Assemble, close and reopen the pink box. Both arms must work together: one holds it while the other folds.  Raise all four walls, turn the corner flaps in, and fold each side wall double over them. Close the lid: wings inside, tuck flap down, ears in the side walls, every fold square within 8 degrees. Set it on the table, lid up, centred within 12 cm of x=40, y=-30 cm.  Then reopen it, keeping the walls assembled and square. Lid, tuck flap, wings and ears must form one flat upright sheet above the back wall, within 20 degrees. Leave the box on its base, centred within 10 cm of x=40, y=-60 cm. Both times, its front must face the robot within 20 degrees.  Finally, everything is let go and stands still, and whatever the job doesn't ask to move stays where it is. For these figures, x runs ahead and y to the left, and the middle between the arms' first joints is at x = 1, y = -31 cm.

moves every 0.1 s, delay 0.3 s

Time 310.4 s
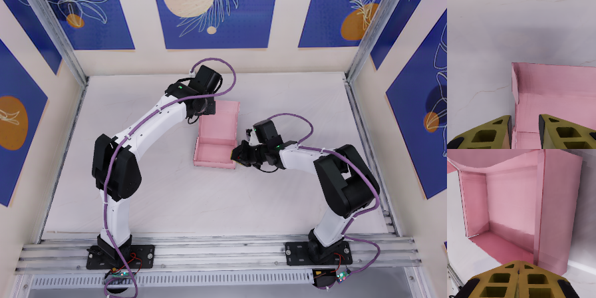C560 R506728371431568524569572495000 L480695405500579561600501499024

R503509496497500498500
R503509496497500498500
R503509495497500497500
R504509495497500497500
R504509495497500497500
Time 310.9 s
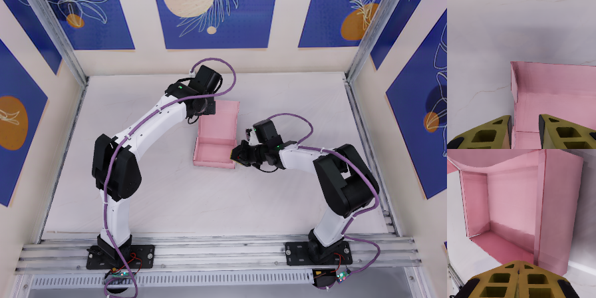C560 R505728371430567524568573495000 L480695405500579561600501499024

R504509495497500497500 L494500506497506500506
R504509495497500497500 L487500511493512500506
R504509495497500497500 L489499510494512500500
R504509495497500497500 L492496506496509500500
R504509495497500497500 L500500503497507500500
R504509495497500497500 L505504504498506500500
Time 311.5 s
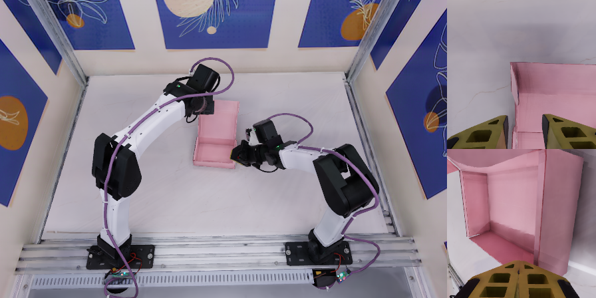C560 R505728371430567524568573495000 L479696407502581559600501496029

R504509495497500497500 L505506506498505500500
R504509495497500497500 L505506507499504500500
R504509495497500497500 L505501509501504499500
R504509495497500497500 L505497510502503498500
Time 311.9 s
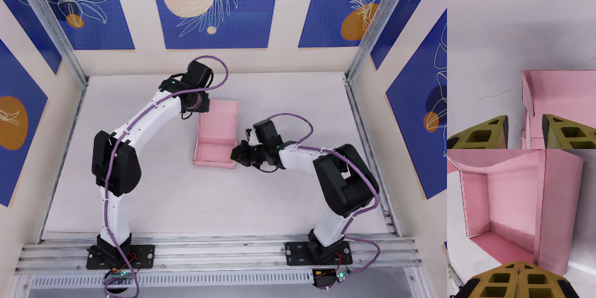C560 R505728371430567524568573495000 L476699409503583556600501493029

R504509495497500497500 L504496511502503498500
R504509495497500497500 L503497511502503498500
R504509495497500497500 L503496510502503498500
R504509495497500497500 L502492509503503498500
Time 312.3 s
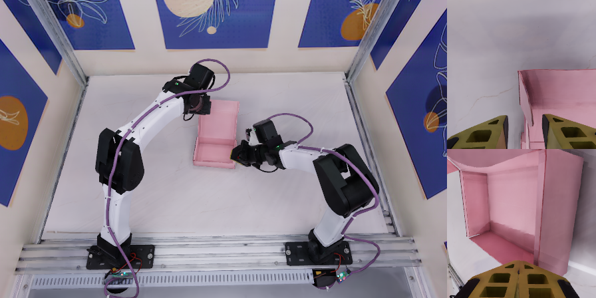C560 R505728371430567524568573495000 L477703410503584554600502492029

R504509495497500497500 L501490508503503498500
R504509495497500497500 L500490507502502498495
R504509495497500497500 L498491506501502498495
R504509495497500497500 L497492505501502498494
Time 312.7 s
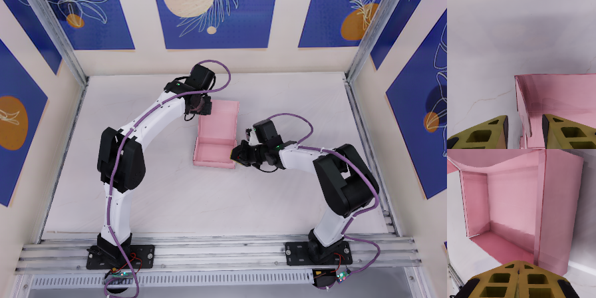C560 R505728371430567524568573495000 L478704411504584555600502491029

R504509495497500497500 L497492505501502499494
R504509495497500497500 L499492504502502499494
R503509495497500497500 L500492503502502499494
R504509495497500497500 L501492503502502499494
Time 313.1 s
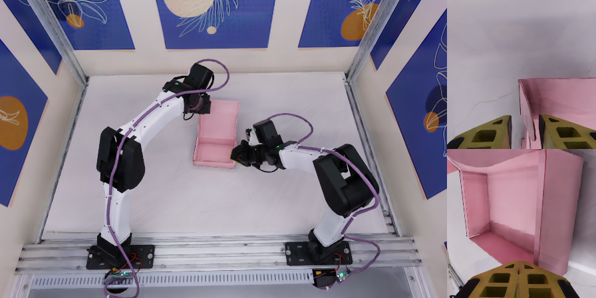C560 R505728371430567524568573495000 L477704412504584555600501491023

R504509495497500497500 L500492502501502499494
R504509495497500497500 L500493502501502499495
R504509495497500497500 L500493502501501499495
R504509495497500497500 L500493502
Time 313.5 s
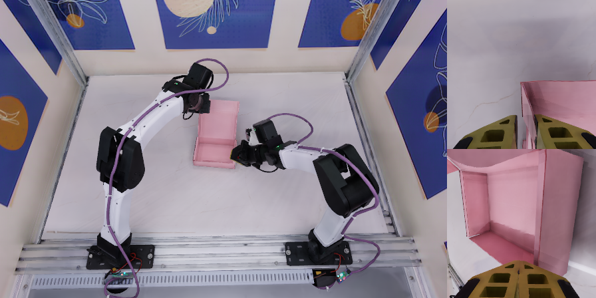C560 R505728371430567524568573495000 L477704412504583555600501490014

R504509495497500497500 L501492501
R504509495497500497500 L501493501
R504509495497500497500 L500495500
R504509495497500497500 L499498499
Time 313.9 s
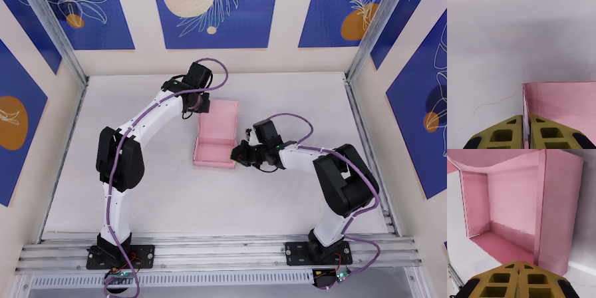C560 R505728371430567524568573495000 L476704412505583555599501490006

R504509495497500497500
R504509495497500497500
R503509495497500497500
R504509495497500497500
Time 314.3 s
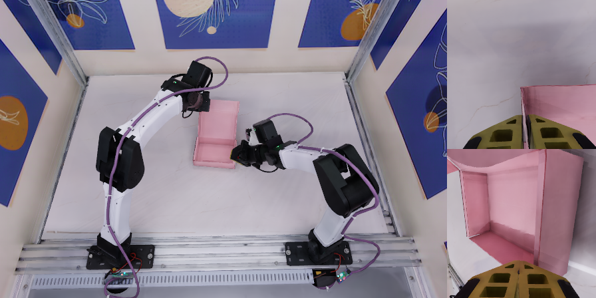C560 R505728371430567524568573495000 L477703413505583556599501489006

R504509495497500497500
R503509495497500497500
R504509495497500497500
R504509495497500497500
R504509495497500497500
R504509495497500497500 L500499499500500500495
R504509495497500497500 L500499499500500500495
R504509495497500497500
R504509495497500497500
R504509495497500497500
R504509495497500497500 L500499499500500500507
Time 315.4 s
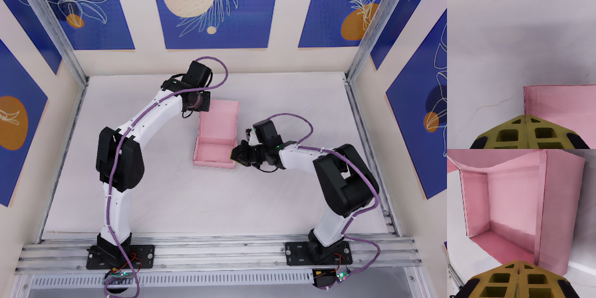C560 R505728372430567524568573495000 L477702413505583556599501489000

R504509495497500497500
R504509495497500497500
R504509495497500497500
R504509495497500497500
R504509495497500497500
R504509495497500497500
R504509495497500497500
R504509495497500497500
R504509495497500497500
R504509495497500497500
R504509495497500497500
R504509495497500497500
R504509495497500497500 L500501500500500500524
R504509495497500497500 L500501499500500500524
R504509495497500497500 L500501500500500500514
R504509495497500497500
R504509495497500497500 L500503500
R504509495497500497500 L500503500
R504509495497500497500 L499488489
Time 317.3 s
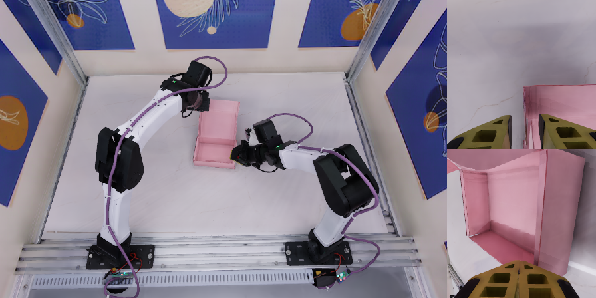C560 R505728372430567524568573495000 L477702413506582556599500489024

R504509495497500497500 L498472478
R504509495497500497500 L498472479
R504509495497500497500 L499479485
R504509495497500497500 L502494492
R504509495497500497500 L503504496
R504509495497500497500 L503505497
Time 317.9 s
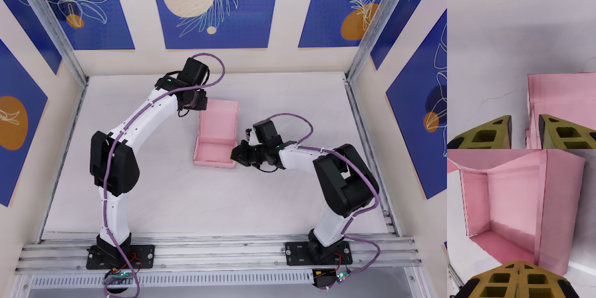C560 R505728372430567524568573495000 L475695409506582557599500489024

R504509495497500497500 L503504498
R504509495497500497500 L503504499
R504509495497500497500 L502503501
R504509495497500497500 L501502502
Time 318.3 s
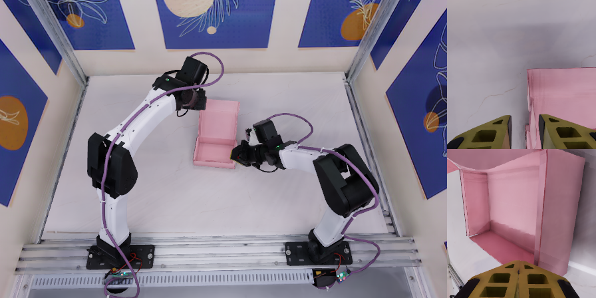C560 R505728372430567524568573495000 L475694407506582557599500489024

R504509495497500497500 L500502503
R504509495497500497500 L500502503
R504509495497500497500 L500503503
R504509495497500497500 L500503503
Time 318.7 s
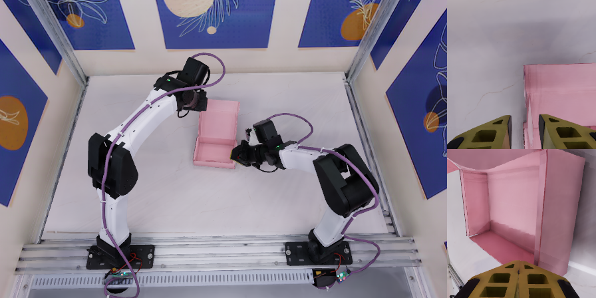C560 R505728372430567524568573495000 L476694407506583556599500489024

R504509495497500497500 L500503502
R504509495497500497500
R504509495497500497500
R504509495497500497500
